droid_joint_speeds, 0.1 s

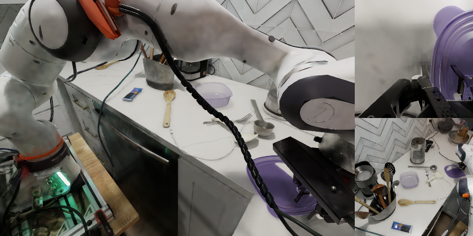R joints -46 47 -19 -67 17 112 -33, 405 -644 19, 1 1 -100, 54 84 1, 31. Camera 48 -600 413, 55 61 -58, 74 -67 0

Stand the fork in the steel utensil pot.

[-0.01, -0.13, -0.02, 0.17, -0.05, -0.27, 0.04, 0.64]
